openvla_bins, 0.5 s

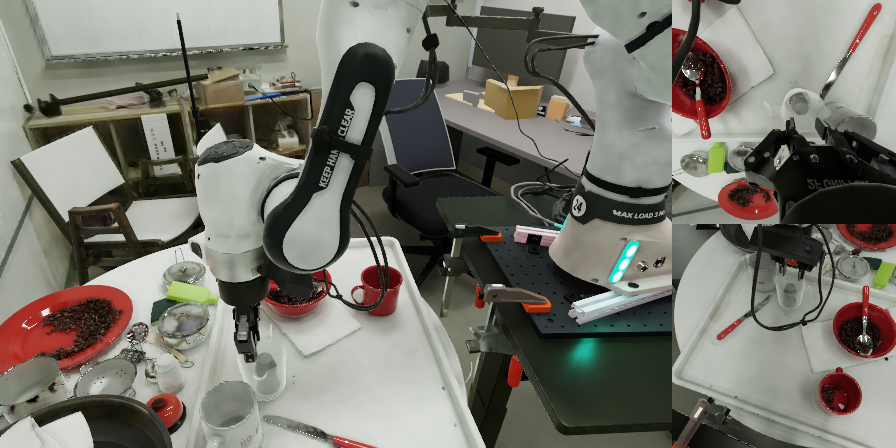R -140 202 666, -2 87 50, 9 50 -86, 38. Camera 626, 0 -86 -51

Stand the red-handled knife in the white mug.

136 119 117 129 128 128 116
